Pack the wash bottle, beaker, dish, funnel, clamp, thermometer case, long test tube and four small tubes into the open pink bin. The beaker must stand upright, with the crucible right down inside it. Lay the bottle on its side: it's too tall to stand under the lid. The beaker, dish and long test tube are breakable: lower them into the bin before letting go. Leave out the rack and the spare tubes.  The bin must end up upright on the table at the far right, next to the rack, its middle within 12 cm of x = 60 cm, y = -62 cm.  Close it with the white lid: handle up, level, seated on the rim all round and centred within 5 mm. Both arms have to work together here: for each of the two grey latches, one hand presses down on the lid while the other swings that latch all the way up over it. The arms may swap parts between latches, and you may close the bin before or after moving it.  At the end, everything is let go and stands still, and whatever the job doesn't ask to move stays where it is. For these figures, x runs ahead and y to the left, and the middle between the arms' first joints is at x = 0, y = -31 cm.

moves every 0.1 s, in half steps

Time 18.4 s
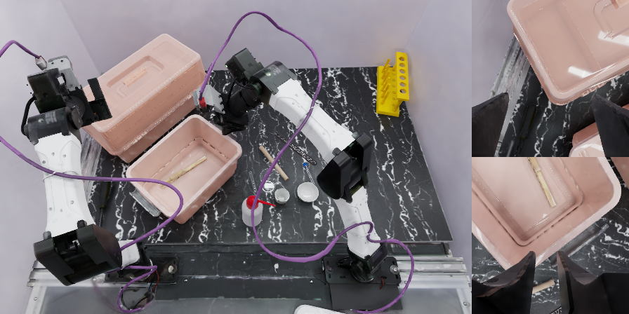C560 R484682379433574496481488598024 L396662381473559576594499534092

R580524548485546485500
R570526539487540486500
R578528539489544488500
R580520541494544492500
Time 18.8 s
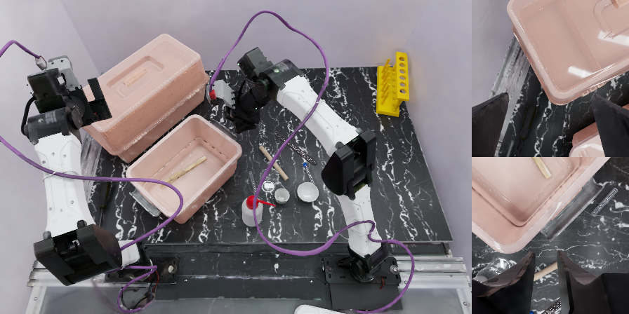C560 R494689384439579500498498600024 L396662381473559576594499534092

R575516536498542493500
R578514539501544496506
R578516539503544497506
R577520536503544497505
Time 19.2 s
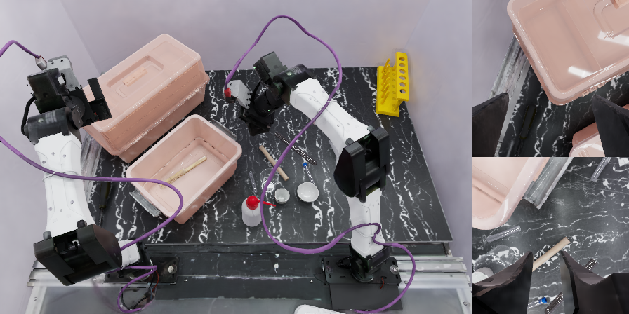C560 R505695387443582507516502599029 L396662381473559576594499534092

R581524538503544497500
R581528536505546497500
R584532532503546497500
R585532530505546497507
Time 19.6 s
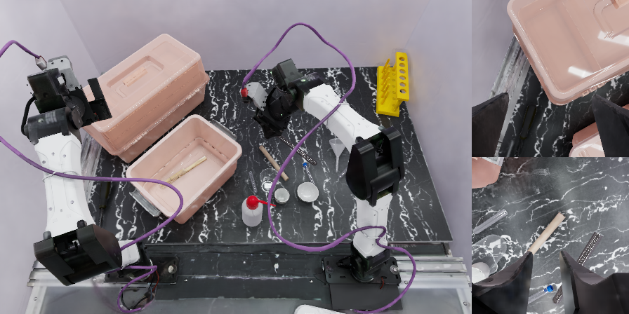C560 R517702390448584515534505594031 L396662381473559576594499534092

R582532532507544498507
R585536528507544498505
R563520526508534500500
R562522524509534498500
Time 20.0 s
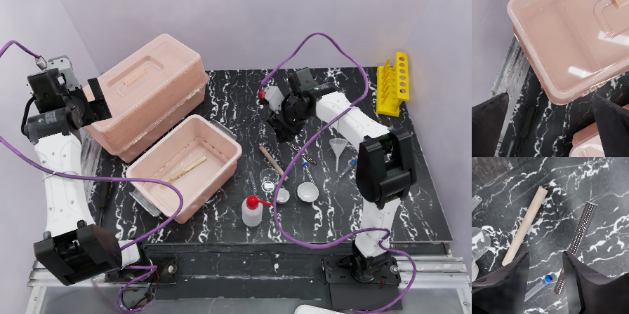C560 R528709391453585522550505587036 L396662381473559576594499534092

R560524523511534499500
R565532519509536498500
R565530519507534498500
R548512522509526498500
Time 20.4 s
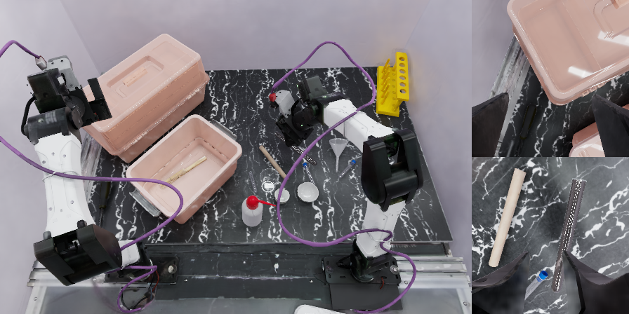C560 R536716392457586527561505579036 L396662381473559576594499534092

R536510521511522499500
R529510516511518499500
R530514513508518500500
R532512513506518500500
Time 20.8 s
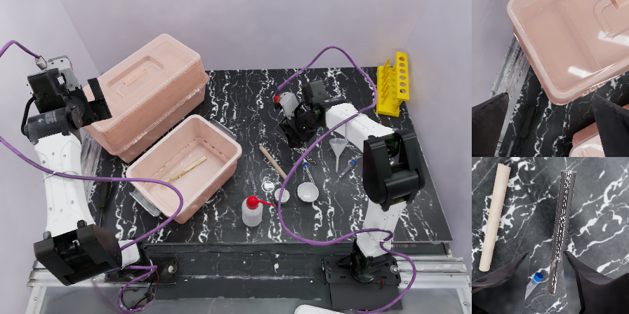C560 R538719393458586530565504576036 L396662381473559576594499534092

R530506513507516498500
R528506512507516498500
R526510510507514498500
R527512508507514498500
